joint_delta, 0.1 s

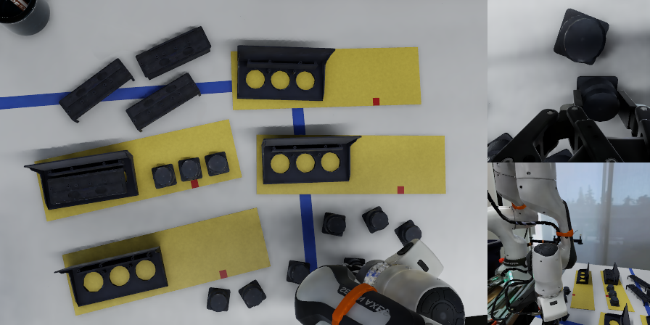R joints -39 25 8 -161 21 187 -43, 268 -192 21, 0 0 -100, 17 98 0, 41. Camera 458 72 966, 5 -7 -100, -11 -99 6

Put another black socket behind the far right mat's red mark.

R516460488485504474501461
